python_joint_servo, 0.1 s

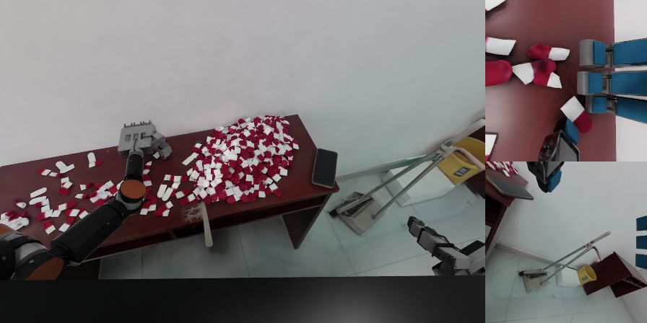R joints 86 -84 30 69 -96 -130 -29, 348 -490 154, 79 -1 -61, 1 100 1, 141, tips -102 -34 150, -163 -200 127, -135 -219 125, -105 -237 123. L joints -113 -89 -63 45 -78 37 -121, 698 316 19, 0 -1 -100, 72 69 0, 8, tips -98 70 133, -92 103 128, -53 96 104, -28 110 95. Torso joints 525. Base. Camera 132 0 712, 60 0 -80, -1 -100 0
right.servo_j([1.500, -1.470, 0.530, 1.205, -1.680, -2.261, -0.511])
right.gripper.move(0.141)
right.move_thumb(-0.102, -0.034, 0.150)
right.move_index(-0.163, -0.200, 0.127)
right.move_middle(-0.135, -0.219, 0.125)
right.move_ring(-0.105, -0.237, 0.123)
left.servo_j([-1.970, -1.558, -1.099, 0.789, -1.357, 0.641, -2.119])
left.gripper.move(0.008)
left.move_thumb(-0.098, 0.070, 0.133)
left.move_index(-0.092, 0.103, 0.128)
left.move_middle(-0.053, 0.096, 0.104)
left.move_ring(-0.028, 0.110, 0.095)
torso.move(0.525)
base.move(0.000, 0.000, 0.000)

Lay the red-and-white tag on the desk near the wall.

right.gripper.move(0.142)
right.move_index(-0.164, -0.200, 0.127)
left.servo_j([-1.987, -1.558, -1.090, 0.745, -1.331, 0.649, -2.164])
left.gripper.move(0.007)
left.move_thumb(-0.099, 0.069, 0.133)
left.move_ring(-0.027, 0.110, 0.095)
base.move(0.000, 0.000, -0.001)
